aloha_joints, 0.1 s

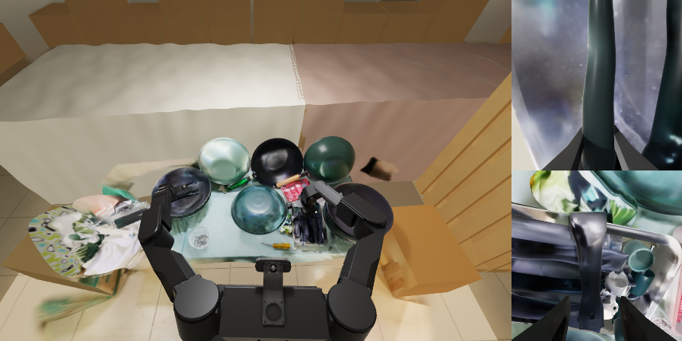R joints -74 30 89 -62 -51 65 58, 511 -196 100, 2 0 -100, 98 19 2, 43. L joints 64 -40 -68 25 -5 -30 -5, 643 548 88, 66 22 -72, -65 -31 -70, 20. Camera -107 37 1171, 64 2 -77, 2 -100 -1
[1.122, -0.694, -1.179, 0.443, -0.096, -0.521, -0.091, 0.20, -1.296, 0.522, 1.546, -1.077, -0.889, 1.126, 1.015, 0.43]

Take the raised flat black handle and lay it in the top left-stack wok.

[1.118, -0.690, -1.184, 0.442, -0.100, -0.524, -0.093, 0.00, -1.277, 0.530, 1.548, -1.071, -0.888, 1.125, 1.009, 0.43]
